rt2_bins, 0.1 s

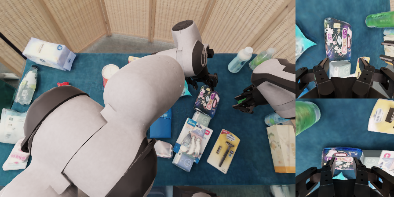R 444 -388 152, 11 28 -95, -93 36 0, 36. L 500 -239 159, -22 -46 -86, -30 -80 51, 62. Camera 147 2 851, 38 1 -93, 6 -100 2

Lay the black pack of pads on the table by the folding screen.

1 128 128 128 128 128 128 146 128 128 128 128 128 128 70
